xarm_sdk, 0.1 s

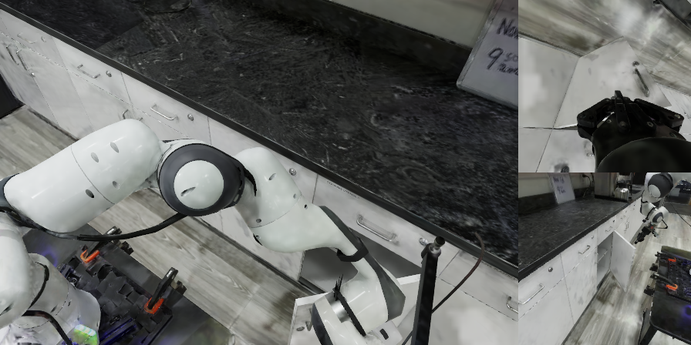R 390 -496 -225, 46 20 -87, -35 94 3, 0. Camera 0 -492 790, 53 35 -77, 56 -83 0
arm.set_servo_cartesian([389.6, -495.8, -225.5, 177.9, 29.8, -160.7])
arm.set_gripper_position(0)

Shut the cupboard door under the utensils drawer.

arm.set_servo_cartesian([392.6, -499.8, -245.4, 179.9, 30.1, -160.1])
